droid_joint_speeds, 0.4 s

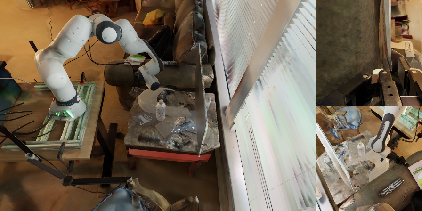R joints 32 54 -9 -109 94 100 -62, 401 445 173, -34 91 -24, 3 27 96, 16. Camera 508 -715 1112, 2 63 -78, 100 -3 0

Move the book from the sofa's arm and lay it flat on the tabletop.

[0.04, 0.02, 0.01, 0.01, 0.04, 0.02, 0.00, 0.81]
